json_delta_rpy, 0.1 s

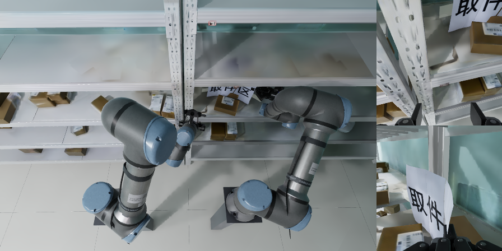R 666 -457 162, 54 81 -21, 83 -55 3, 3. L 433 -85 147, 66 -17 -73, -25 -97 1, 62. Camera -166 -34 1143, 50 -2 -86, -2 -100 1

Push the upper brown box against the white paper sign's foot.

{"right": {"grip": 0.00}, "left": {"position": {"x": 10.3, "y": -21.8, "z": -15.2}, "rotation": {"roll": -0.2, "pitch": -0.6, "yaw": -0.6}}}
